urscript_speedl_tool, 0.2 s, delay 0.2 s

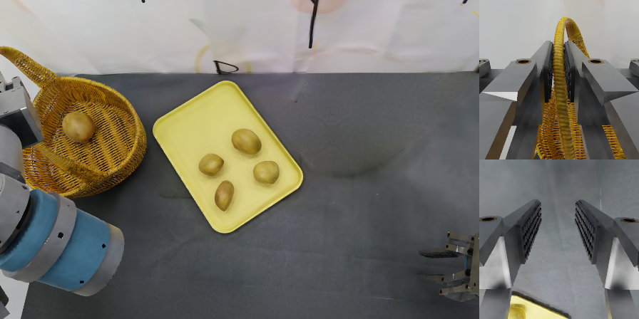R 251 677 28, -19 98 4, -29 -2 -96, 31. L -387 438 268, -54 55 63, 83 26 49, 9. Camera 768, -9 95 31, 100 9 0

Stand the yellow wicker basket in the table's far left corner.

speedl(in_tool([0.000, 0.000, 0.000, 0.00, 0.00, 0.00]), a=5) # right
rq_move(168) # right
speedl(in_tool([0.001, 0.007, -0.005, -0.01, 0.00, 0.00]), a=5) # left
rq_move(255) # left
